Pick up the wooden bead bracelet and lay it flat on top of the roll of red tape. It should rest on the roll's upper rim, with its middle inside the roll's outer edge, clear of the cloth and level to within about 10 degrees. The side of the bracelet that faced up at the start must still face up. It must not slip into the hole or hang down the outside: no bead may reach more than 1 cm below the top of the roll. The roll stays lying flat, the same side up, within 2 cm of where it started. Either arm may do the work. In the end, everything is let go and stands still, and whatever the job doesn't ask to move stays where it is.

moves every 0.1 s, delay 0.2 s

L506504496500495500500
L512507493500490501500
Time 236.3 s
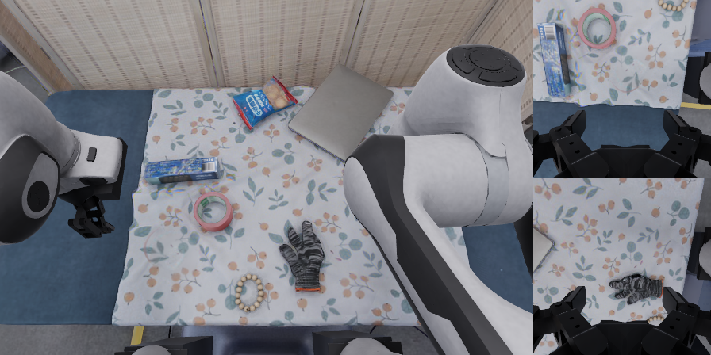C567 R554648304499600498506498400085e560561188 L430649299502600498505498400085e435562183

L523515486499483501500
L532521479499479502500
L528520480500482501500
L528521479501483502500
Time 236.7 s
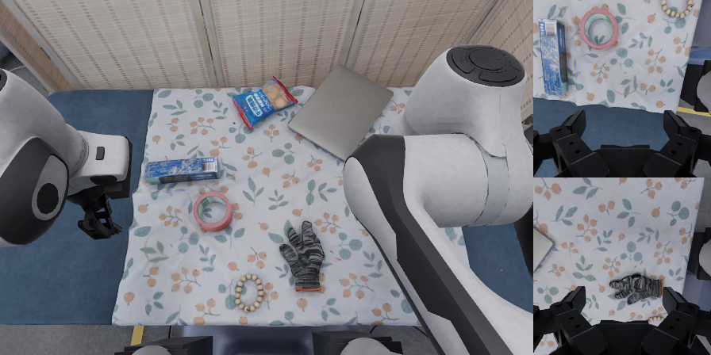C567 R554648304499600498506498400085e560561188 L433650298501600497515497401085e436562183

L530522478502482501500
L532523477502482501500
L535526475502481501500
L536527474502480502500
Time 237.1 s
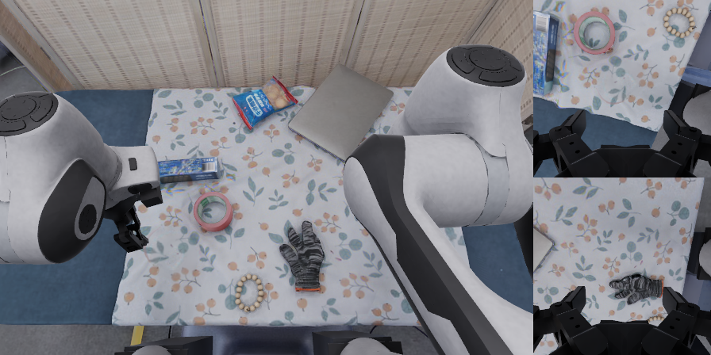C567 R554648304499600498506498400085e560561188 L441655294500600495530496405085e438563181

L535526475502481502500
L534527475502481502500
L534528476502481501500
L532528477502481501500
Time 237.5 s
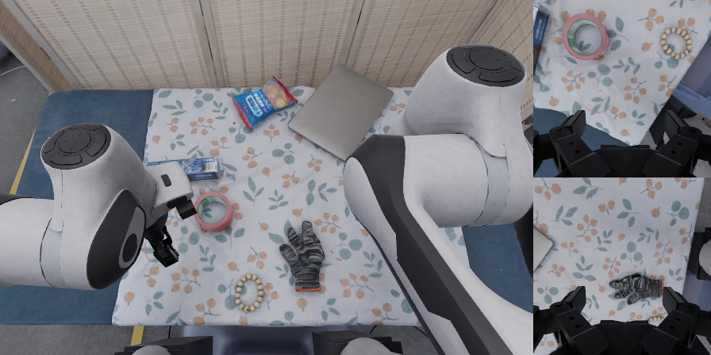C567 R554648304499600498506498400085e560561188 L453663287499600495549496413085e439565177

L532529476501481501500
L532530476501480502500
L531529478501481502500
L532531478501481502500
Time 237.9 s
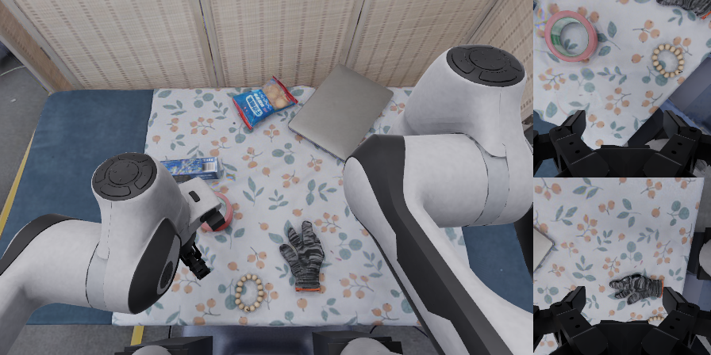C567 R554648304499600498506498400085e560561188 L464670281499600494564496424085e440567175

L532533478500480501500e506496507
L531534479500481501500e508494511
L530536479499481501500
L530538480499480502500
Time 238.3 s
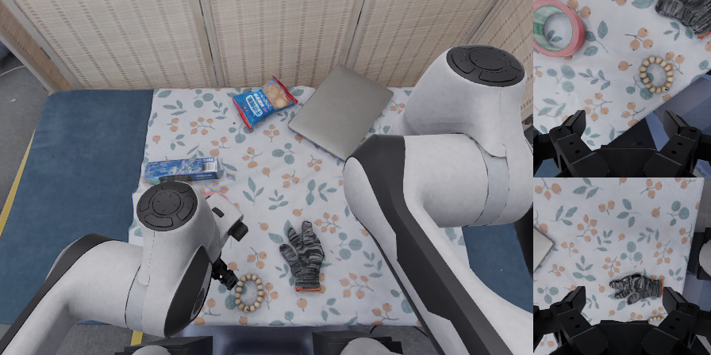C567 R554648304499600498506498400085e560561188 L474678275498600495578498437085e440567175

L529538480499481501500
L527539481498481501500
L523537483498482501500
L520534485498484501500
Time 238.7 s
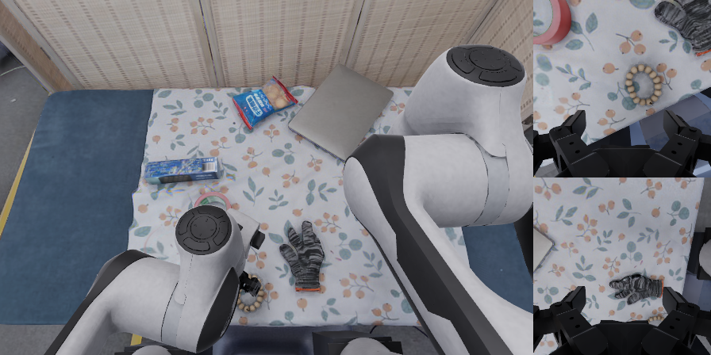C567 R554648304499600498506498400085e560561188 L482687270497600495588500453085e444564180

L517530488498486500500
L513522492498490500500e516492526
L510519494498491499500e515494524
L508517497499492499500
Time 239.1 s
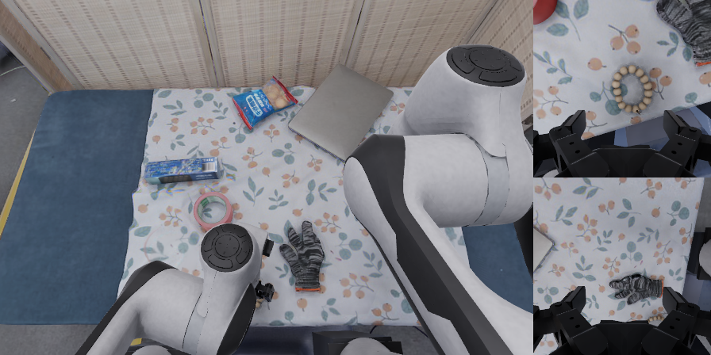C567 R554648304499600498506498400085e560561188 L487696267497600494594501466085e447561188

L507515498499493500500
L506514497499494500500
L506514497499494500500
L506513497499494499500
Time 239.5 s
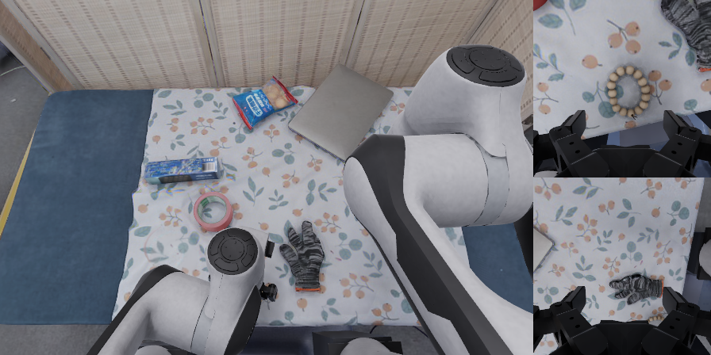C567 R554648304499600498506498400085e560561188 L489700266497600493596501472085e450560193

L506513497499494499500
L505511497498495499500
L505508497498496499500
L505505498e506499507
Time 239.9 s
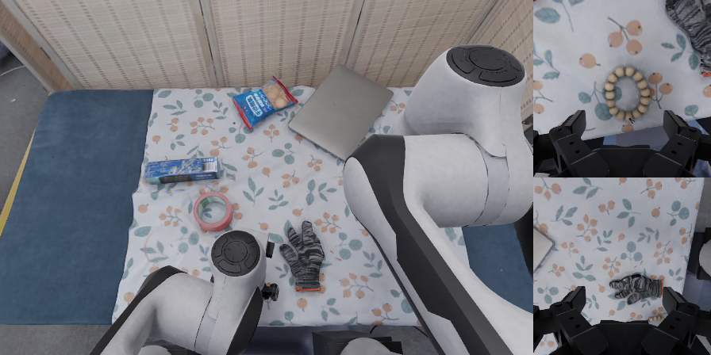C567 R554648304499600498506498400085e560561188 L489703266497600493597502476085e452559197

L504504498e505500503
L503503499
L502502499
L502502499
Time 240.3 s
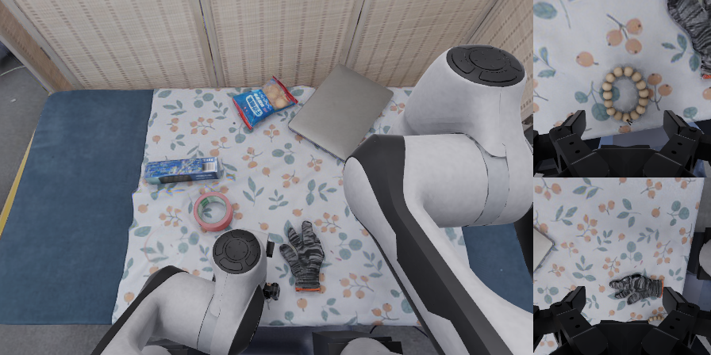C567 R554648304499600498506498400085e560561188 L490704265497600492598501479085e453558200

L501501499
hold
hold
hold
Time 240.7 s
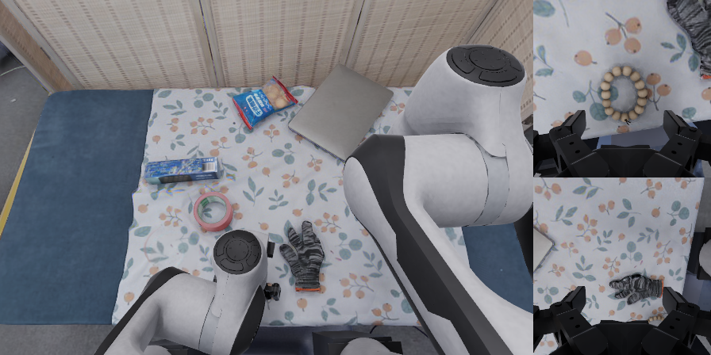C567 R554648304499600498506498400085e560561188 L491704265497600491598501479085e453558200

hold
L501507502
L502513503
L502523502500499500500
L502530501
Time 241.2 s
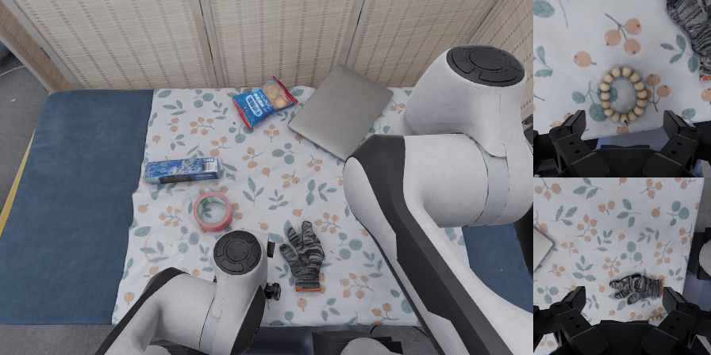C567 R554648304499600498506498400085e560561188 L491705266498600492598501480085e454558202

L502532499
L503532495496498499500
L507521493495498496500
L508518490495497495500e465506585
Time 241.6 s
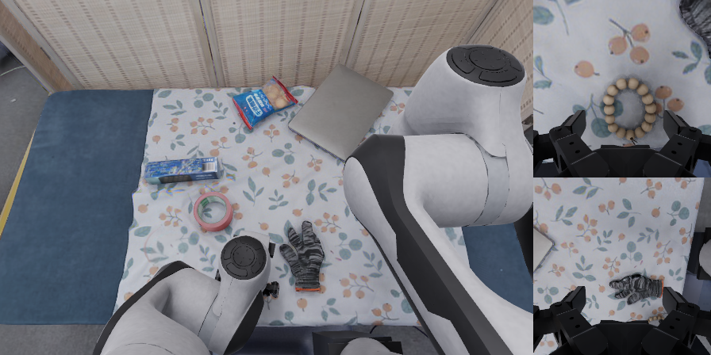C567 R554648304499600498506498400085e560561188 L489712268494600496598505479085e455557218

L504519487496497497500e476509568
L500518485496497498500
L498514486497498500500
L498508491
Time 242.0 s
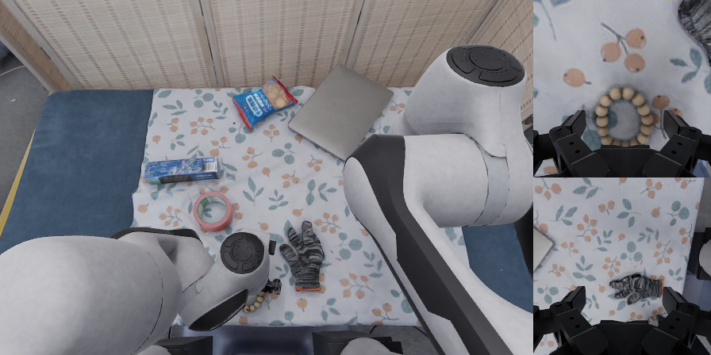C567 R554648304499600498506498400085e560561188 L491716269498600494598501480085e446557239

L498503496
L498501498
L498500500
L497500500
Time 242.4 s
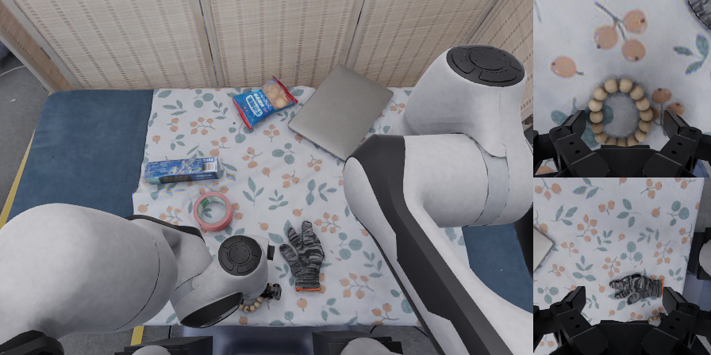C567 R554648304499600498506498400085e560561188 L492719266499600491598499481085e444559246

L497500500
L497500501501500501460
L497500501501500501460
L497499501501500501460
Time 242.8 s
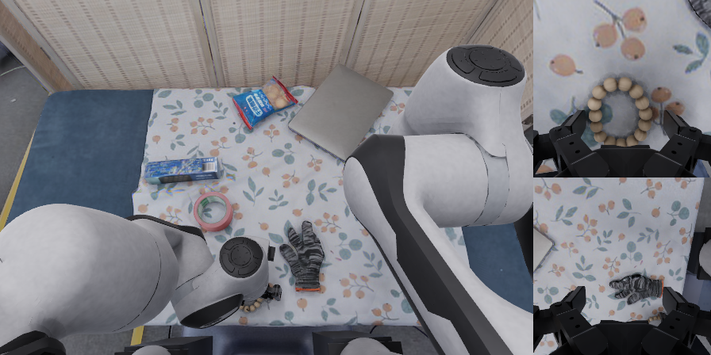C567 R554648304499600498506498400085e560561188 L492719266499600491598499481083e445559246

L498499501501500501460
L500500500500500500460
L500500500500500500460
L500500500500500500460
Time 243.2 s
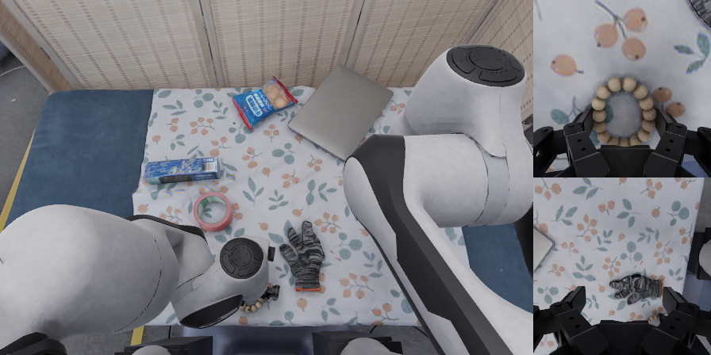C567 R554648304499600498506498400085e560561188 L492719266498600492598500481067e445559246

hold
L500492500
L500483500
L498465501e450489475
L491451502e413493479
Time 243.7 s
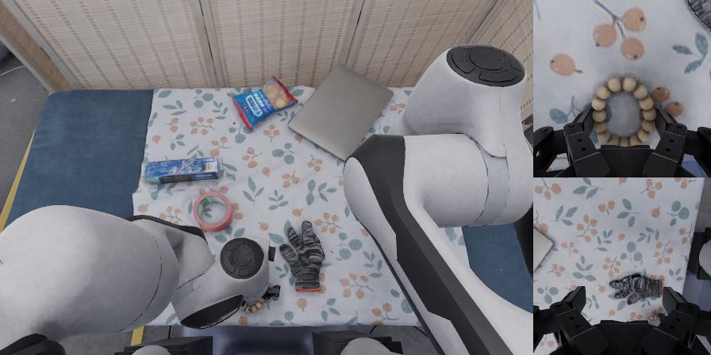C567 R554648304499600498506498400085e560561188 L492719265499600491598500482067e445559246

L484436510501501503490e381500481
L482420519e355510480
L489422524e362511482
L495425530504498496490e373512480
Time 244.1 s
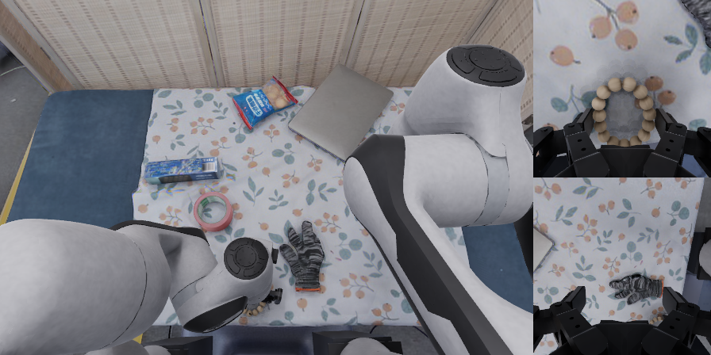C567 R554648304499600498506498400085e560561188 L492715262496599489598501480067e438557242

L498432535507497495490e391512477
L492442547507496495490e412512476
L486457549505497496490
L482473545501498497490
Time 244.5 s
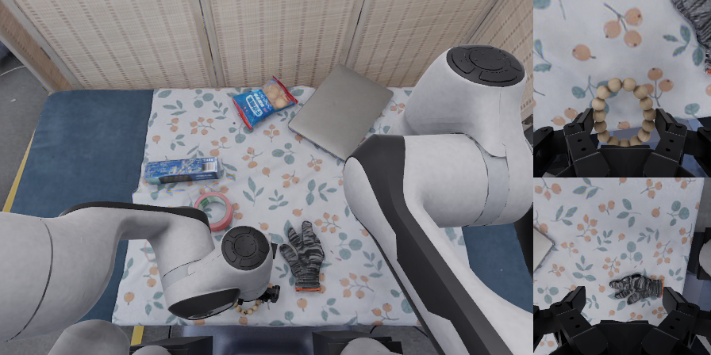C567 R554648304499600498506498400085e560561188 L490703266495599489598503479067e418558241

L485485531
L484491531
L482494535
L479495542500503500490
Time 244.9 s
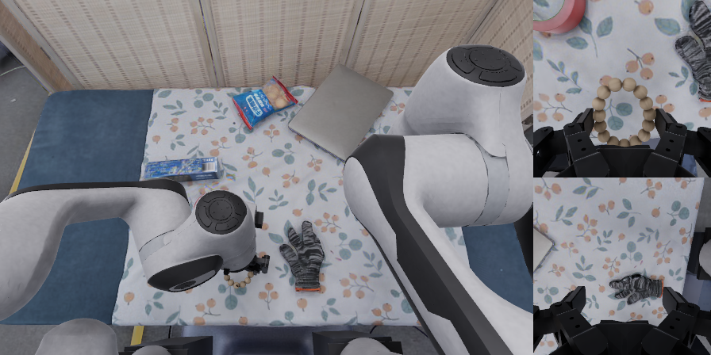C567 R554648304499600498506498400085e560561188 L486695278499600492599500484067e405561237

L481496536
L480497538500503501490
L479499540500503502490
L477500545500503502490
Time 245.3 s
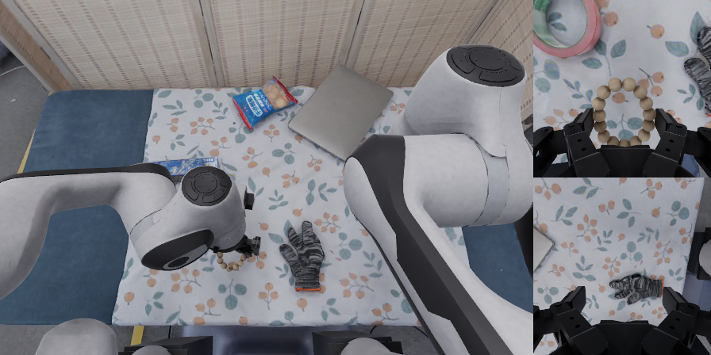C567 R554648304499600498506498400085e560561188 L481694288500600492599498484067e404561238

L482499537500503502490e510499509
L483500537500503502490e513499511
L485501535499503502490
L485501535499503502490
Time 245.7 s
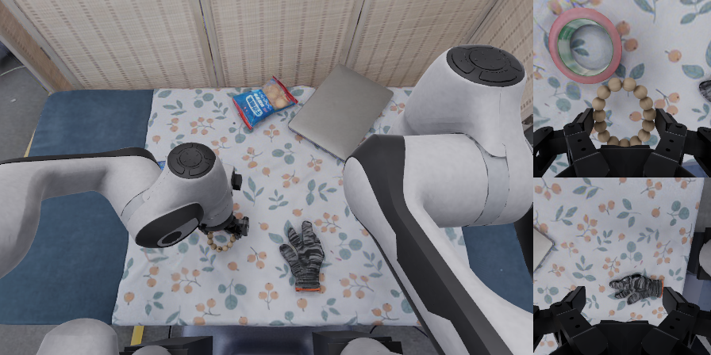C567 R554648304499600498506498400085e560561188 L475695299500600492599499483067e406561240

L486501533499502502490
L490499524
L493499520
L494500516
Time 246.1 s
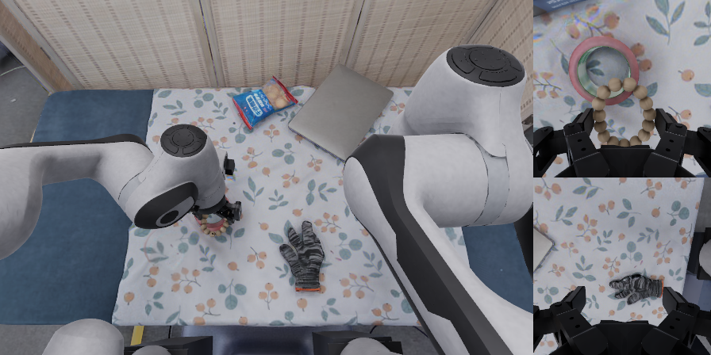C567 R554648304499600498506498400085e560561188 L470696308499600492599500483067e408562243

L494500514
L495500513
L495500512
L496499511
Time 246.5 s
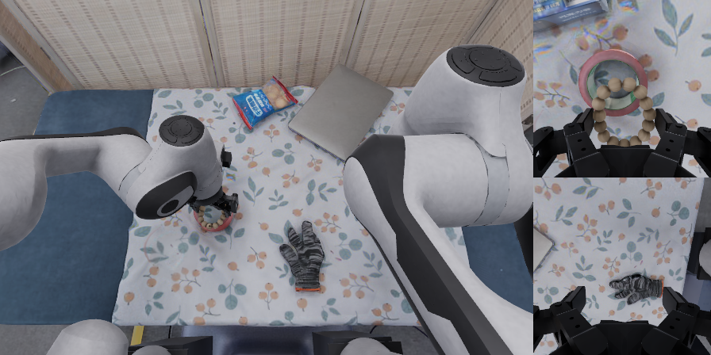C567 R554648304499600498506498400085e560561188 L468697312498600492599501483067e410562245

L496499511
L497499511
L498499508
L499498505
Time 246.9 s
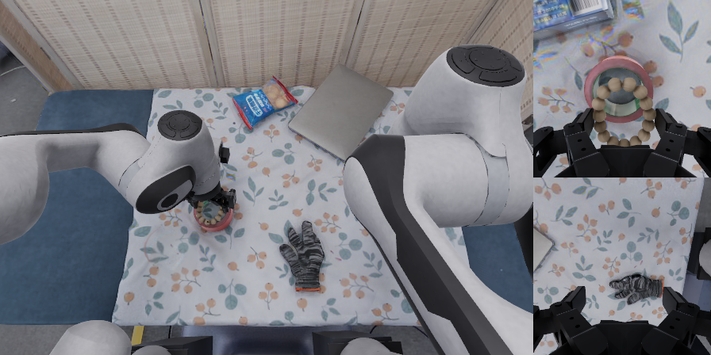C567 R554648304499600498506498400085e560561188 L467697315498600492599501483067e410562247

L500497503
L500497502
L499497502
L499497501
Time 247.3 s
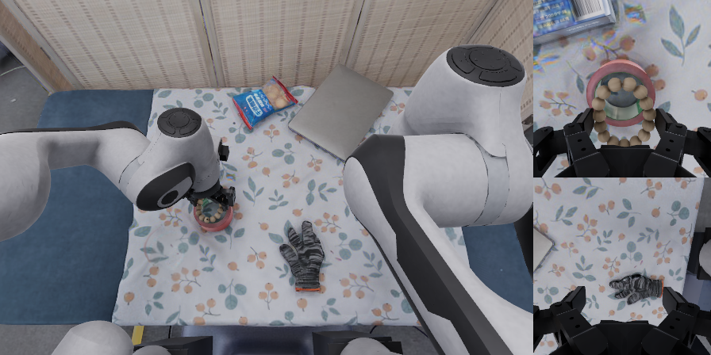C567 R554648304499600498506498400085e560561188 L466698317498600492599501483067e411562248

L499498501
L499498501
hold
hold
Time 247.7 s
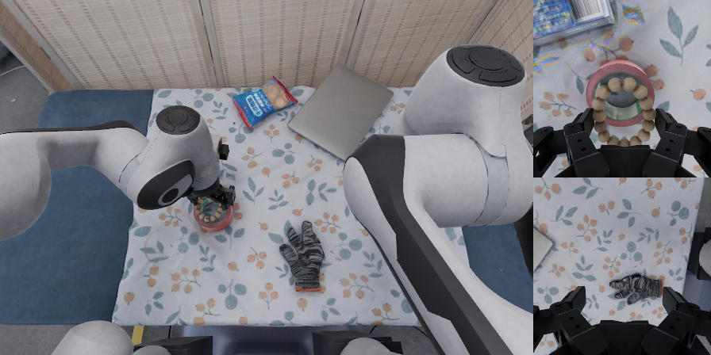C567 R554648304499600498506498400085e560561188 L466697317498600492598500482067e412562248

hold
hold
hold
hold
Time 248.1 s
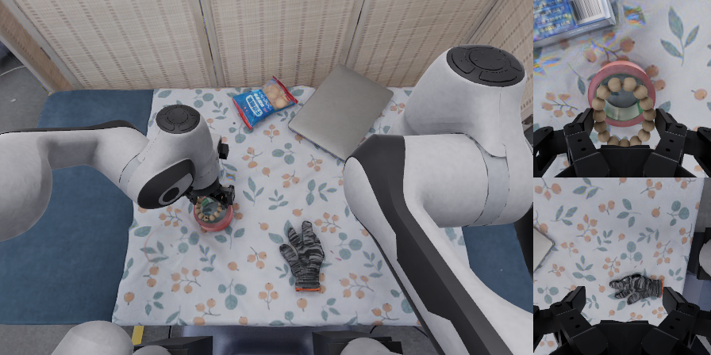C567 R554648304499600498506498400085e560561188 L466697317498600492598501481067e413562248

hold
L500508503
L499516506
L498525507
L499530507
L501527506
L503523503
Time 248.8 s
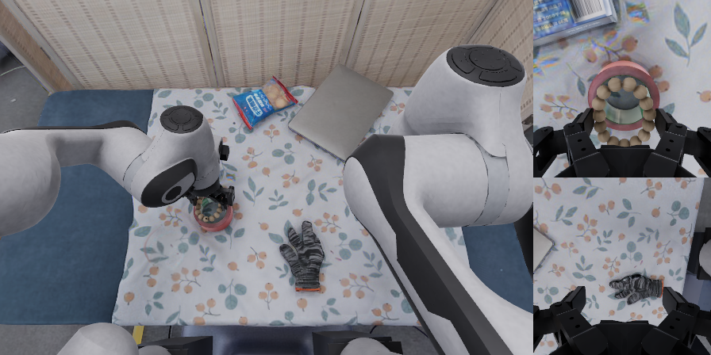C567 R554648304499600498506498400085e560561188 L465701318496599490598502481067e414563251

L505518500501499497490
L505514499501499497490
L505511499502499496490
L505509500502499496490
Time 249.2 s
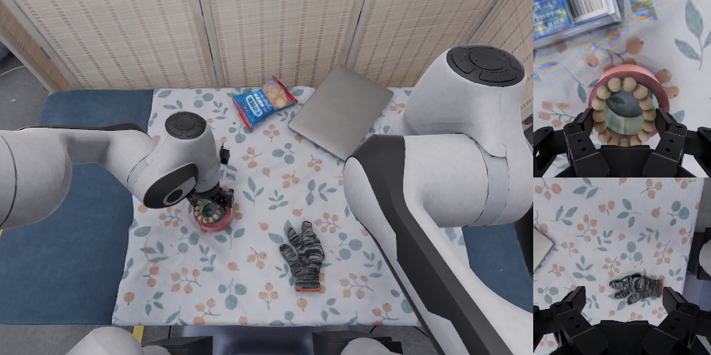C567 R554648304499600498506498400085e560561188 L464705318495599490598503480067e414564255

L505508500502499497490
L505508499501498497490
L505508499501498497490
L505508499501499497490
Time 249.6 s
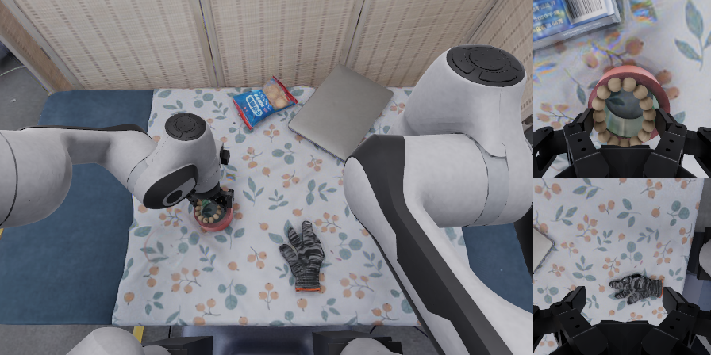C567 R554648304499600498506498400085e560561188 L464706319495599491598503480067e414565256

L504507498501499497518
L503506497500499497518
L502504497500499498518
L501501499500500499512
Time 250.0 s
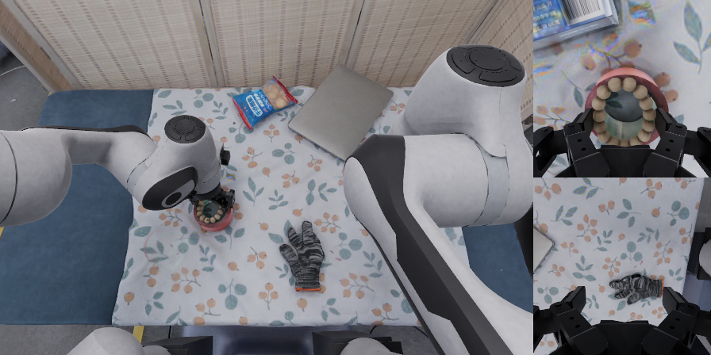C567 R554648304499600498506498400085e560561188 L465707319496600492598502481067e413565257

hold
L499498501
L498489501
L498480501
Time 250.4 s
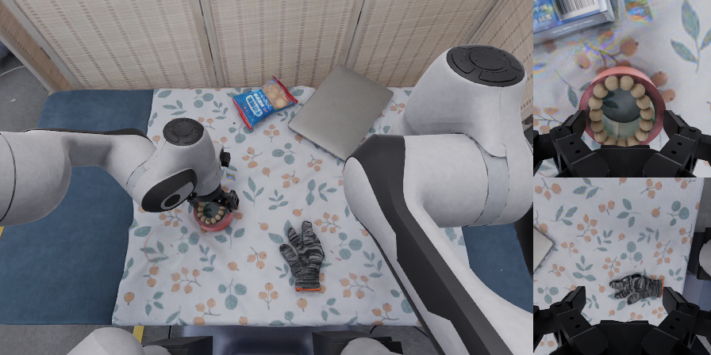C567 R554648304499600498506498400085e560561188 L466708318499600491598500481085e411567258

L498463500e518478464
L495450498e522473451
L489448496499501505500
L486452494499502507500
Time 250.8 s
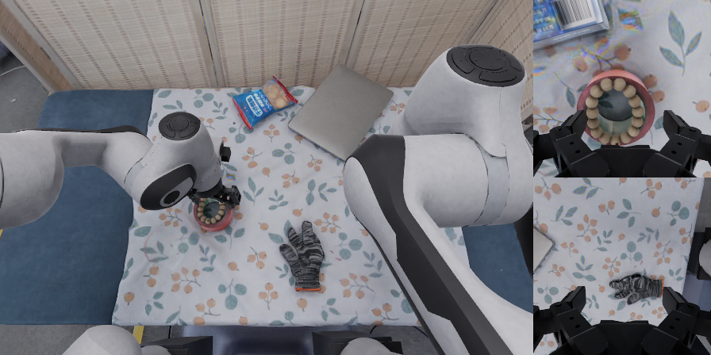C567 R554648304499600498506498400085e560561188 L468704319502600493598497482085e410566255

L487472492498502506500
L490486491497502504500
L493496492496502502500
L495500491496502502500
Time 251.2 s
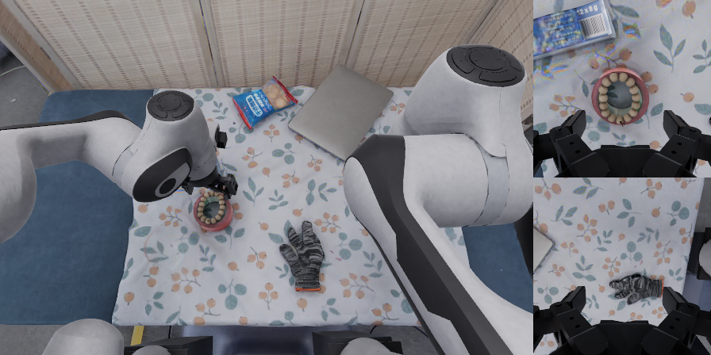C567 R554648304499600498506498400085e560561188 L467689320500600495598499482085e412560243

L497500491496502502500
L497500492496502502500
L497500494497501501500
L497500498
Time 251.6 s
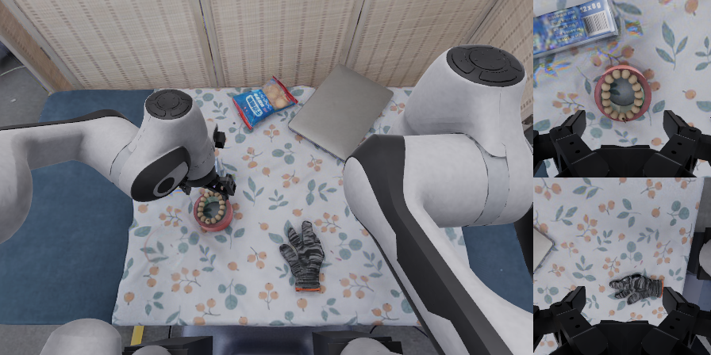C567 R554648304499600498506498400085e560561188 L466688319499600493598500482085e412560241

L497500500
hold
hold
hold
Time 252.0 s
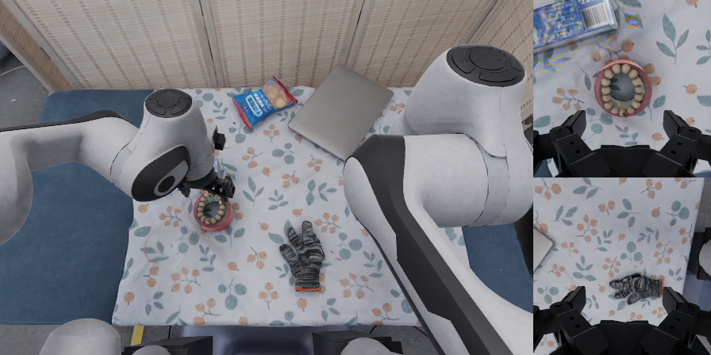C567 R554648304499600498506498400085e560561188 L465688318499600491598500481085e412559241

hold
hold
hold
hold
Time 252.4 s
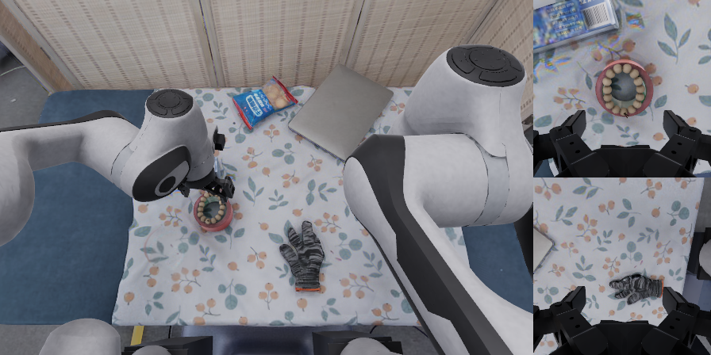C567 R554648304499600498506498400085e560561188 L465688318498600491598500481085e413559241

hold
hold
hold
hold
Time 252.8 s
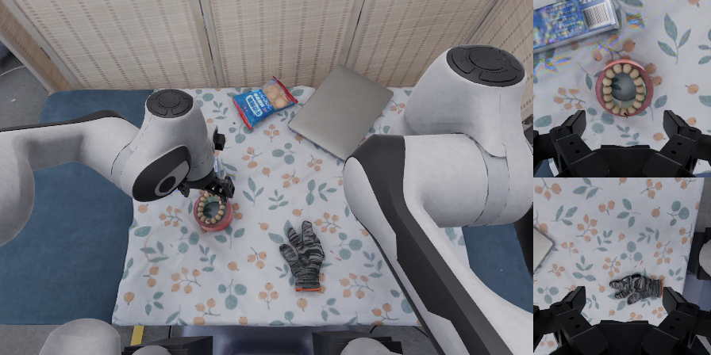C567 R554648304499600498506498400085e560561188 L465688318498600491598500481085e413559241

hold
hold
hold
hold
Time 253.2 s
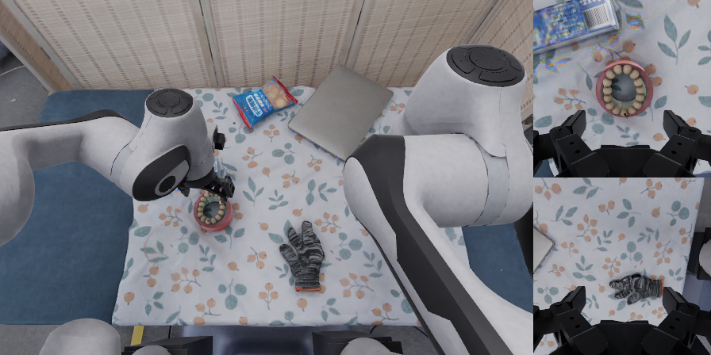C567 R554648304499600498506498400085e560561188 L465688318498600492598500481085e413559241

hold
hold
hold
hold
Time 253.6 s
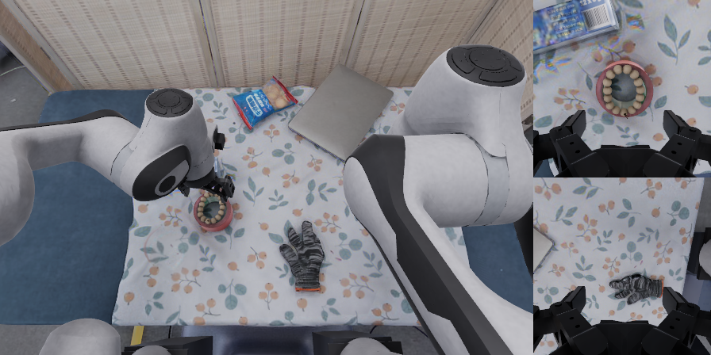C567 R554648304499600498506498400085e560561188 L465688318498600492598500481085e413559241

done
